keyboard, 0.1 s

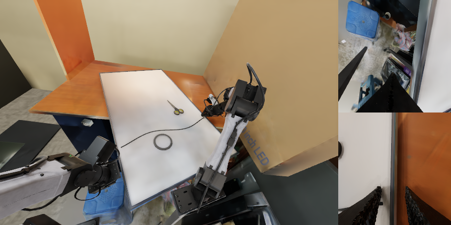R 325 533 614, -43 84 33, 86 28 43, 41. L -132 554 194, 22 94 27, 84 -33 43, 0. Camera 566, 10 66 74, 99 -16 0

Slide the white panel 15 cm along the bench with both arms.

R> a1 s1 L> d2 f1 w1
